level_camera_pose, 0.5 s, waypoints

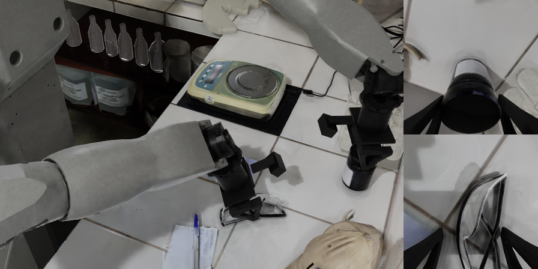R 102 844 651, 40 91 6, 16 -1 -99, 70. L 341 766 723, 0 100 1, -3 -1 100, 64. Base. Head 0 59. Camera 859, 0 70 71, 100 0 0
R525711413540591506516499401070 L585691431500600501497499600064 B500500500 E500500

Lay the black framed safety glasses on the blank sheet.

R526711413540591506516499401054 L586690430500600500496500600085
